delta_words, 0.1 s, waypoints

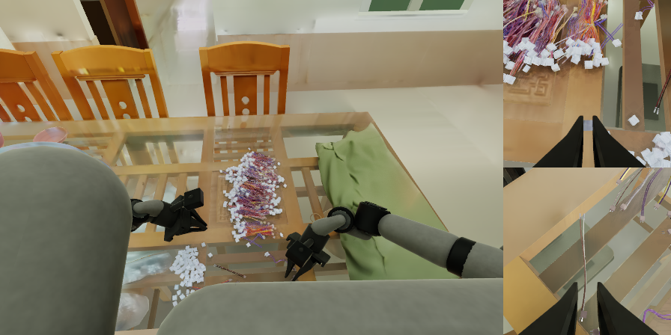R 96 626 226, -47 71 -53, -75 -1 66, 16. L -133 592 343, 70 71 11, 15 0 -99, 8. Base. Camera 654, 0 73 69, 100 0 0

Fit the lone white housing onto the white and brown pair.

R down 5 near 4 tipnear 1 open 1 L right 0 tipaway 0 close 8 B499500500
